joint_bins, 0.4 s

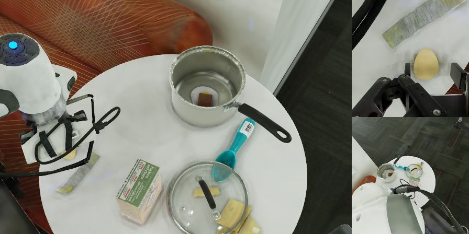R joints -23 20 -1 -157 0 177 -98, 345 -152 24, 0 0 -100, -96 29 0, 59. Camera 253 -644 875, 34 39 -86, 75 -66 0

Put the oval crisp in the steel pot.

128 131 128 129 128 130 125 170
